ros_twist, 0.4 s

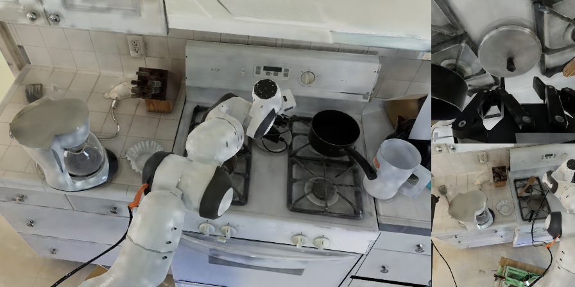R 855 22 107, 45 3 -89, -4 100 1, 54. Camera -83 -271 1201, 53 30 -79, 51 -86 1

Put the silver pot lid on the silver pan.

twist: {linear: {x: 0.000, y: 0.000, z: 0.000}, angular: {x: 0.01, y: 0.00, z: 0.00}}
gripper: {position: 0.054}
